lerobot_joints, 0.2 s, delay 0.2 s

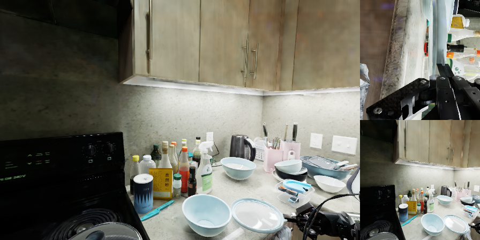R joints -54 41 5 -134 87 99 -84, 446 -129 55, 74 66 -13, 9 9 99, 3. Camera 165 480 469, 88 -46 -9, -46 -89 2
{"j1.pos": -54.2, "j2.pos": 40.7, "j3.pos": 4.8, "j4.pos": -134.3, "j5.pos": 87.1, "j6.pos": 99.4, "j7.pos": -84.2, "grip.pos": 3}

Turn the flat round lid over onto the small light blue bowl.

{"j1.pos": -54.5, "j2.pos": 38.3, "j3.pos": 4.7, "j4.pos": -136.4, "j5.pos": 86.3, "j6.pos": 98.7, "j7.pos": -83.2, "grip.pos": 0}
